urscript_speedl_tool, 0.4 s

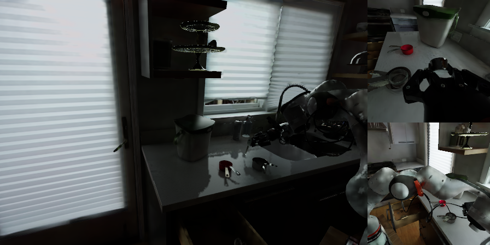R 438 438 1043, -90 44 6, 2 -9 100, 53. Camera 537, 1 29 96, 100 -2 0

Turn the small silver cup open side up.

speedl(in_tool([-0.067, 0.000, -0.033, 0.00, -0.01, -0.02]), a=5)
rq_move(218)
